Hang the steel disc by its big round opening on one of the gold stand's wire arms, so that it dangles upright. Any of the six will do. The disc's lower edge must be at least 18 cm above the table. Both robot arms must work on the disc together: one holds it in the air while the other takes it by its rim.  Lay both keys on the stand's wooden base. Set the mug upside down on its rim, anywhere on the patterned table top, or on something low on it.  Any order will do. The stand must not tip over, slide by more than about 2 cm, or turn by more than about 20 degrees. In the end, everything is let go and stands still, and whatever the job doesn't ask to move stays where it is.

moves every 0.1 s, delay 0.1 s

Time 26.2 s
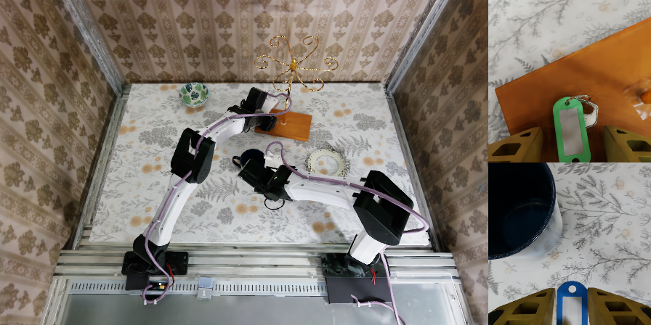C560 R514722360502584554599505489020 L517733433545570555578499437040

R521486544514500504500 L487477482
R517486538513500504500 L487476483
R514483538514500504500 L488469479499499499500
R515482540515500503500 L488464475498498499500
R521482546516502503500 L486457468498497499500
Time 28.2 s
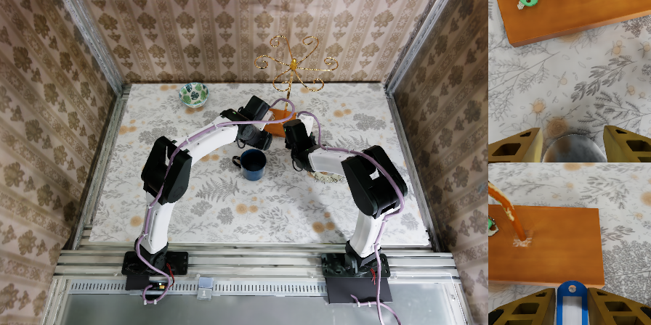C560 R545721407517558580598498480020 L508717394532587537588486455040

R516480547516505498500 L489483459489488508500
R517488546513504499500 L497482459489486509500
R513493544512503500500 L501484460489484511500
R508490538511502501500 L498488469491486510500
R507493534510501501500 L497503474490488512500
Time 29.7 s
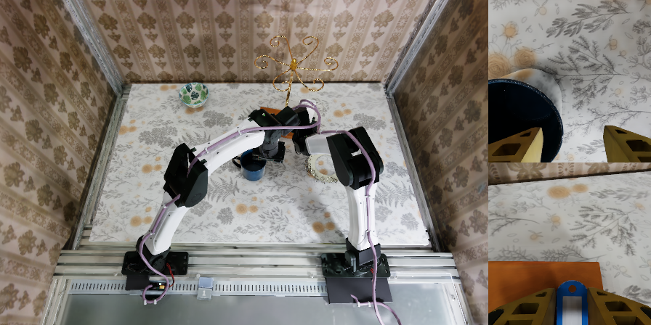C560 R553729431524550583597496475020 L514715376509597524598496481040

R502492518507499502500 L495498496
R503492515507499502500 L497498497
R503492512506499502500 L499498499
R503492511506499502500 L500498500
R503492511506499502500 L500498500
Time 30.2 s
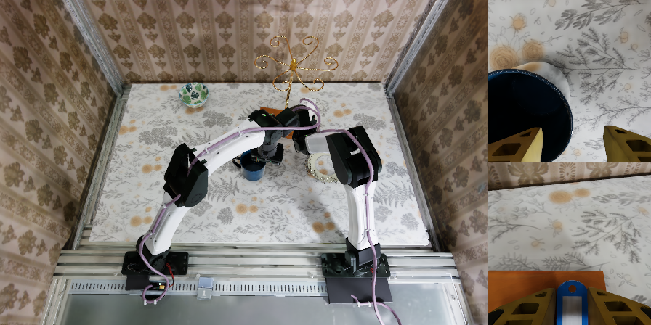C560 R553729433524549584597497475020 L512715375505597523598499481040

R503492511506499502520 L500498500
R502492510506500502520 L501498500
R500492508505500501513 L500498500
R498491506504499501500 L500498500
R497491504503499501500
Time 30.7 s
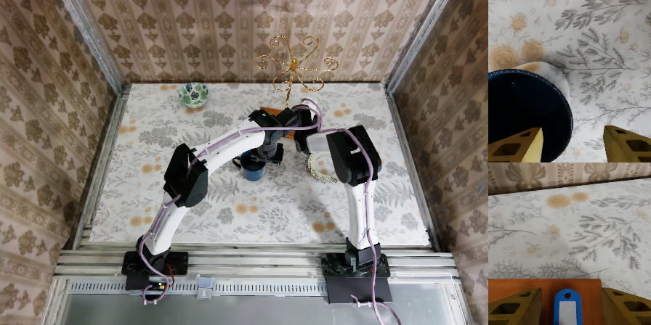C560 R554729435523547585597498475039 L512715375505597523598499481040

R498495502 L501497500
R500497500 L501497501
L501497501
L501497501
L501497501
L501498500
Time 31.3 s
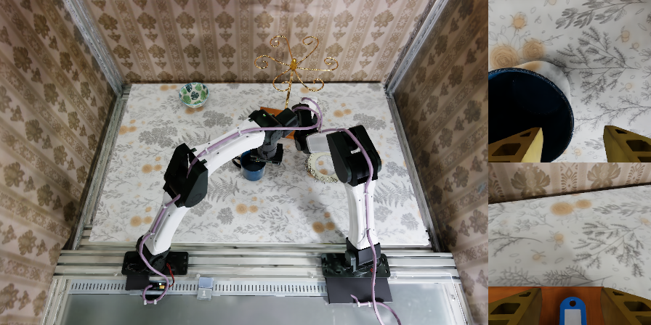C560 R554728436522545586597499476039 L512715375505597523598499481040

hold
hold
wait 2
L501510500
L500517500500499499500
L501521500
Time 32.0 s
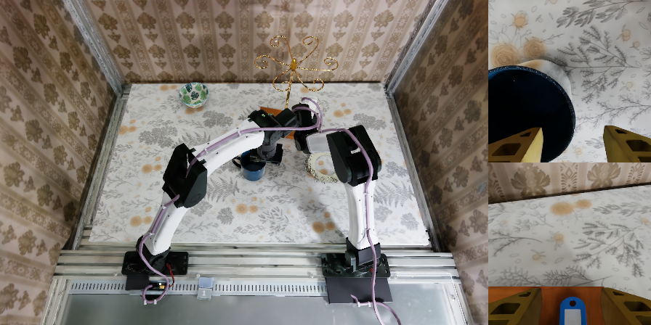C560 R554728436522545586597499476039 L511717374504598522598500481040

L504517503
L506511506503499497500
L507508507503499496500
L506508506502499497500
L505507506502499497500
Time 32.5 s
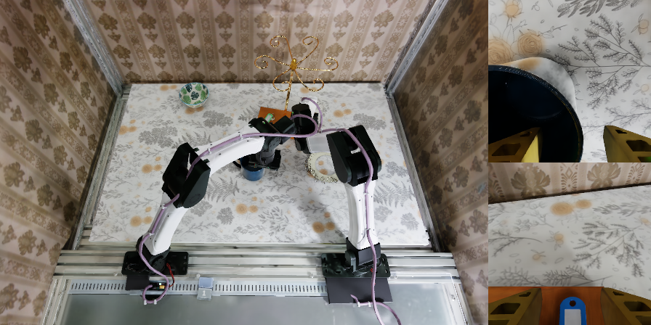C560 R554728436522545586597499476039 L511723374504598522598500481040

L505507506502499498500
L503510506
L503508505
L503508505
L502506504
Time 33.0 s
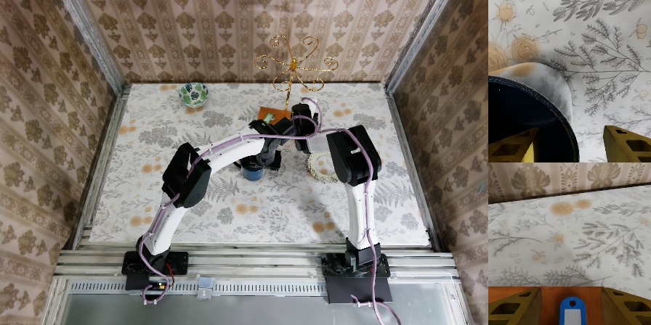C560 R554728436522545586597499476039 L512724374506597523598499481040

L502506504
L501506504
L501506504
L500506503
L500506502
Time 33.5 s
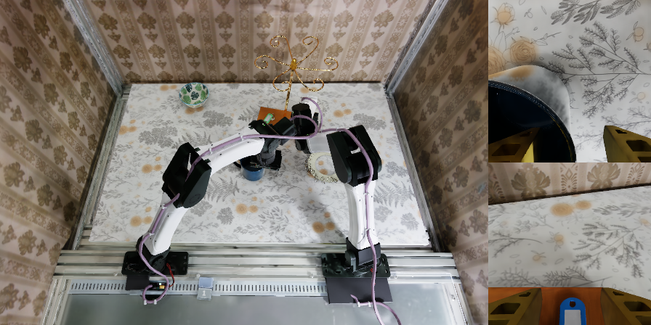C560 R554728436522545587597499476039 L512724375506597524598498481040

L500506501
R500502499 L499506500
R500502499 L499506500
L499506500
L499506500
L499505499
L499503500
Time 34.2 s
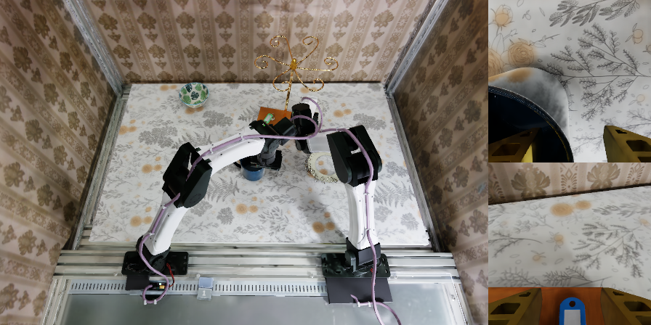C560 R554727436522545586597499476039 L513725375506597524598498481040

hold
hold
hold
L500500499500500500461
L500500500500500500461
L500500500500500500482
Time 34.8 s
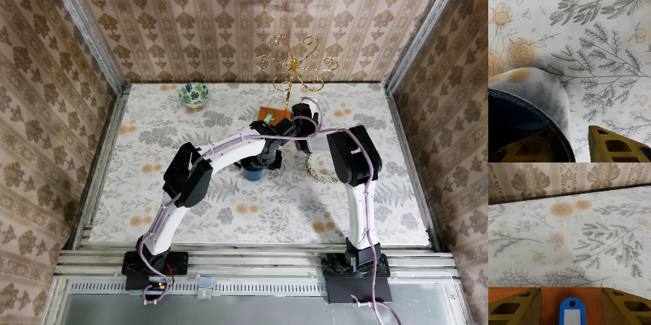C560 R554727436522545586597499476039 L512726375506597524598498482013

L500500499499500500494
L500500499499500500494
L500500499499500500494
L500488499
L500476499
L501466500
L500458499
